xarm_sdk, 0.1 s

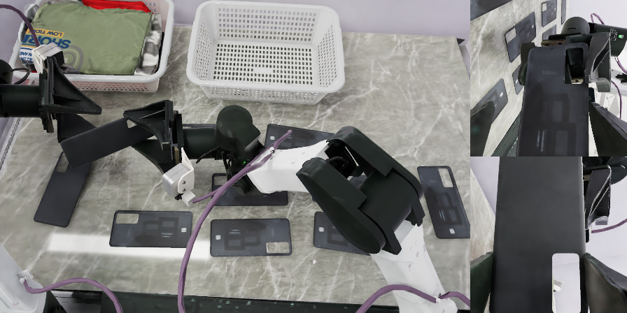R 335 192 157, -13 99 11, 20 -8 98, 76. L 360 268 166, 22 -92 -31, -2 -33 94, 85. Camera 9 12 702, 46 0 -89, 1 -100 0
right.set_servo_cartesian([334.7, 192.3, 156.7, 83.6, -10.7, -171.2])
right.set_gripper_position(752)
left.set_servo_cartesian([360.1, 268.4, 165.5, 108.4, -5.4, 11.4])
left.set_gripper_position(840)

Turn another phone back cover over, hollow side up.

right.set_servo_cartesian([335.3, 181.6, 175.4, 79.9, -0.9, -171.7])
right.set_gripper_position(621)
left.set_servo_cartesian([339.4, 253.2, 180.3, 100.9, 0.0, 14.3])
left.set_gripper_position(847)
